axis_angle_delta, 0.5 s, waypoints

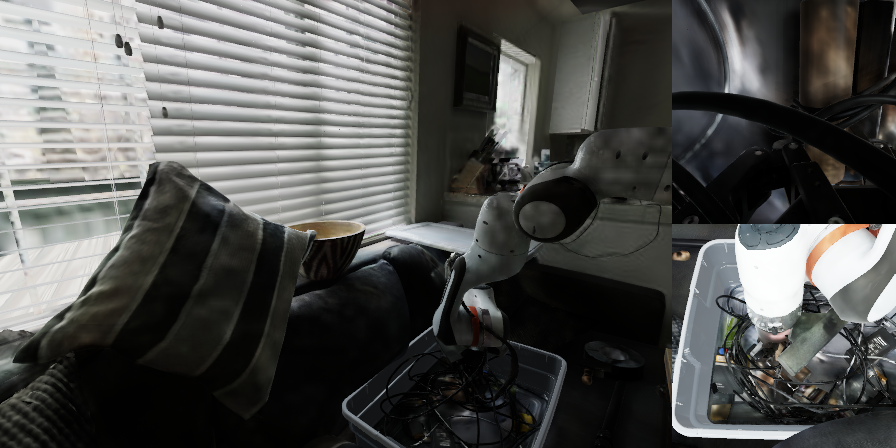R 505 -197 -302, -1 0 -100, 71 -70 0, 34. Camera 221 693 415, 66 -72 -21, -74 -67 -3

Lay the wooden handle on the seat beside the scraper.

position: -3.0 -0.9 16.3; rotation: 0.03 -0.03 1.00 6.2; gripper: 0.0
